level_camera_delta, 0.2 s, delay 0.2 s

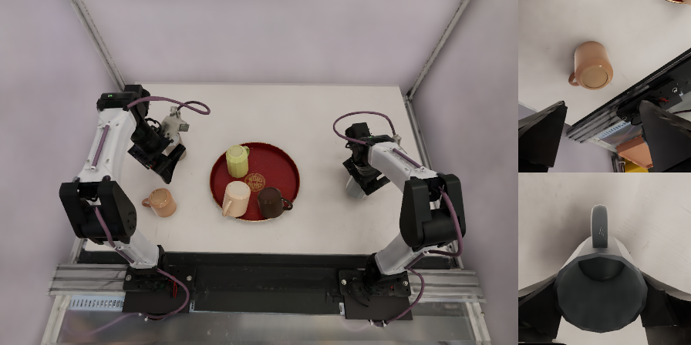R 326 874 476, 43 88 21, 46 -1 -89, 75. L -283 757 447, 22 97 3, 77 -16 -61, 85. Camera 939, 0 86 50, 100 0 0

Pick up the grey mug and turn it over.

R474454507532496526474 L504500500501500499501
